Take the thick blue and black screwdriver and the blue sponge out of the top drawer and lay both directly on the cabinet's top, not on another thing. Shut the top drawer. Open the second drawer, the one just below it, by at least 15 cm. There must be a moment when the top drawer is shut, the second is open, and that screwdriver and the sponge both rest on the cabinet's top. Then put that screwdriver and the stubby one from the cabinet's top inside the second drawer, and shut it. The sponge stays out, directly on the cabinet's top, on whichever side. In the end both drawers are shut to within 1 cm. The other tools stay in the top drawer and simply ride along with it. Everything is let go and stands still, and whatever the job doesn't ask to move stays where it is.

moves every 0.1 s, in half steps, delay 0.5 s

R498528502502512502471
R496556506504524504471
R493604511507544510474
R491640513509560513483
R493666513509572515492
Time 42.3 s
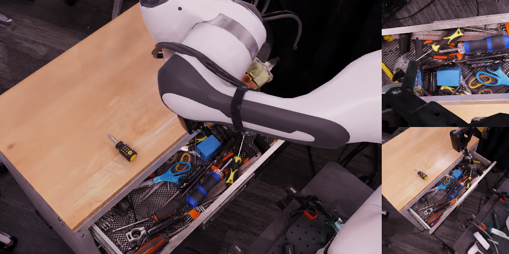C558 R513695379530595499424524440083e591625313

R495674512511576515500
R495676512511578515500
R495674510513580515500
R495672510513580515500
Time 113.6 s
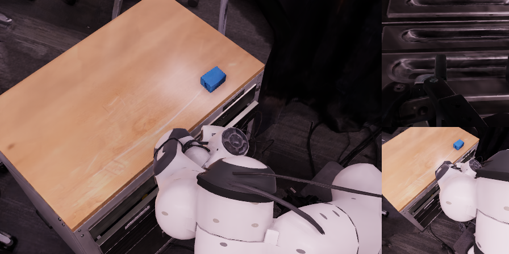C558 R497812409473593524430498429046e512670315

R479510542506502500500
R479510542506500500500
R475508546508500499500
R471508548508500499500
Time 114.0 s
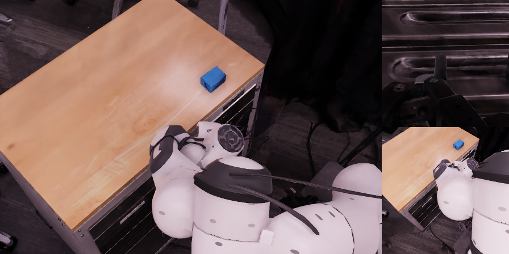C558 R494812412471592525430498429046e511672316

R471508548508500499500
R471508548508500499500
R471508548508500499500
R471508548508500499500
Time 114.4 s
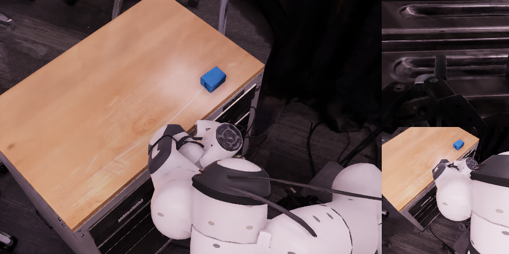C558 R494812413471592526429498429046e511672315

R471508548508500499500
R471508548508500499500
R471508548508500499500
R471508548508500499500
R486506529506500498500
R503506510
R530490476502500494500
R558476442497500490500
R576444422491500483500e550428442
R582414412484500479500e577388452
R569406425485500481500
R554414438485502485500
R537442459489502491500
R524466478494502494500
R516484495
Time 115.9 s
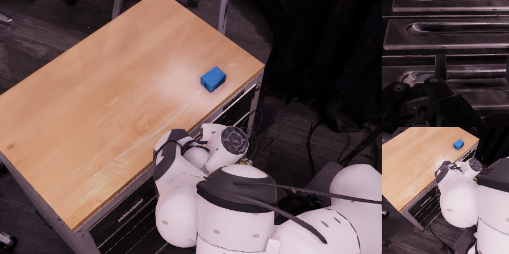C558 R502807406477595523430500429046e515667310

R512492503504502494500
R511496509505500492500
R509496511505500492500
R505498510506500494500
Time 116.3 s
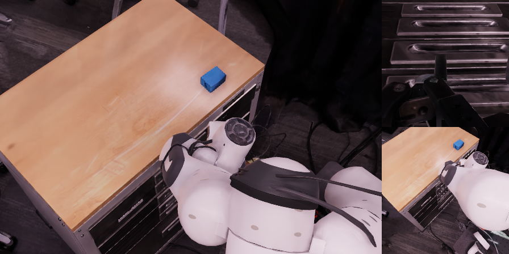C558 R507797397480597516430497429046e524655307

R500500506
hold
hold
hold
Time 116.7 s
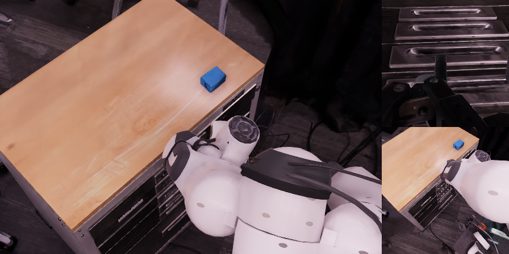C558 R508796397481597515429498429046e526652309

hold
hold
R500502504
R500502504
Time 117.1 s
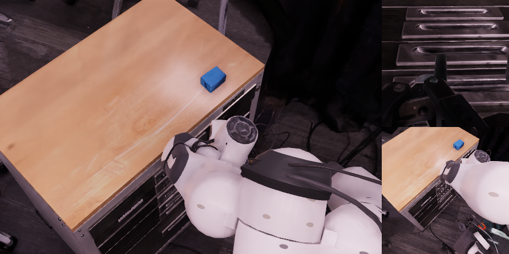C558 R508796398483597517429500429046e526652308

R502502504
R502502504
R502502504
hold
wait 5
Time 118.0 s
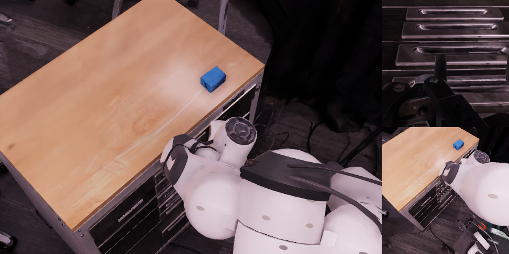C558 R508796398483597517429500429046e526652308

hold
hold
hold
hold
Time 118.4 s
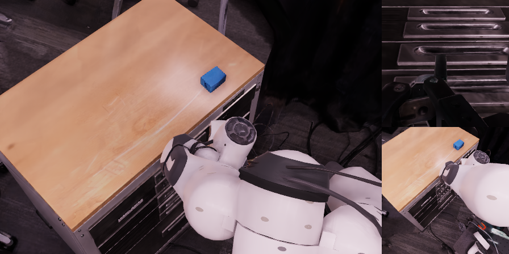C558 R509796398483597518429501429046e526652308

hold
hold
hold
hold
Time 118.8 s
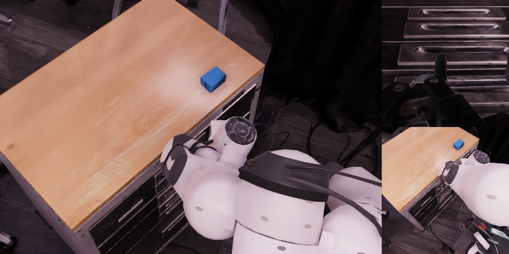C558 R509796398483597518429501429046e526652308

hold
hold
hold
hold
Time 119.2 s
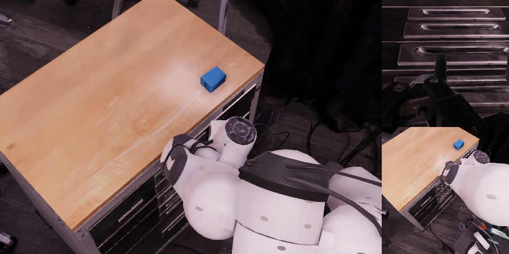C558 R509796398483597518429501429046e526652308

done
